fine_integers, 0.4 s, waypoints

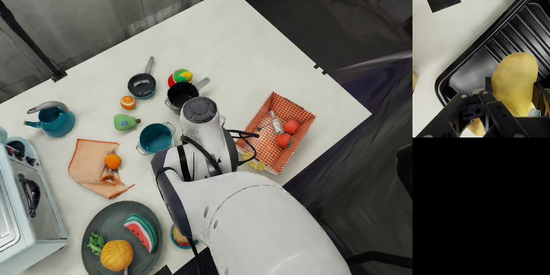R 474 -221 94, 1 1 -100, 48 87 1, 46. Camera 297 -62 858, 27 -28 -92, -71 -71 1
47359,-22084,9376,7845,30376,122,4587

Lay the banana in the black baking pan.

47386,-22230,9272,7870,30399,63,680
